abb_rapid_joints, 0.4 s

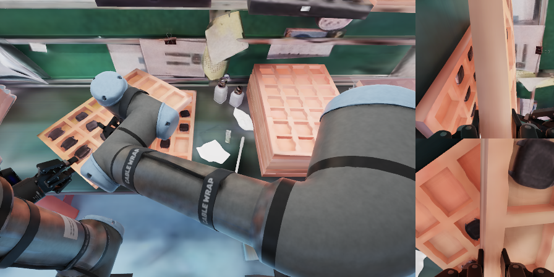R joints -29 -116 -86 -60 74 -83, 510 194 171, 30 -2 -95, 58 80 17, 21. L joints -10 -90 -139 -100 30 63, 394 429 151, 78 -57 -26, 21 -15 97, 34. Camera 83 1 774, 54 -3 -84, -3 -100 2
T_ROB_R: MoveAbsJ [-28.8,-116.0,-86.1,-60.4,74.3,-82.7], vmax, fine, tool0;
T_ROB_R: g_MoveTo 21.4;
T_ROB_L: MoveAbsJ [-10.0,-89.9,-139.4,-99.7,29.9,62.6], vmax, fine, tool0;
T_ROB_L: g_MoveTo 34.4;

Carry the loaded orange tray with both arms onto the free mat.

T_ROB_R: MoveAbsJ [-28.5,-120.1,-82.1,-59.0,75.0,-87.7], vmax, fine, tool0;
T_ROB_R: g_MoveTo 0.0;
T_ROB_L: MoveAbsJ [-5.0,-90.7,-142.5,-96.1,29.7,62.5], vmax, fine, tool0;
T_ROB_L: g_MoveTo 0.0;
